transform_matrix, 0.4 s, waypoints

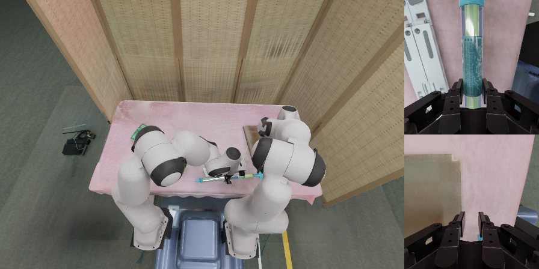R 402 -437 137, -29 -6 -95, -94 -17 30, 21. L 260 -154 58, 0 0 -100, -98 -18 0, 26. Camera -171 -36 1248, 52 4 -85, 8 -100 1
right matrix: 0.179 -0.940 -0.291 0.402 -0.984 -0.170 -0.056 -0.437 0.003 0.297 -0.955 0.137; gripper: 0.021
left matrix: 0.182 -0.983 -0.002 0.260 -0.983 -0.182 -0.001 -0.154 0.000 0.002 -1.000 0.058; gripper: 0.026

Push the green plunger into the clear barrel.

right matrix: 0.179 -0.939 -0.292 0.402 -0.984 -0.171 -0.054 -0.438 0.001 0.297 -0.955 0.137
left matrix: 0.179 -0.984 -0.002 0.252 -0.984 -0.179 0.001 -0.155 -0.001 0.001 -1.000 0.038; gripper: 0.001
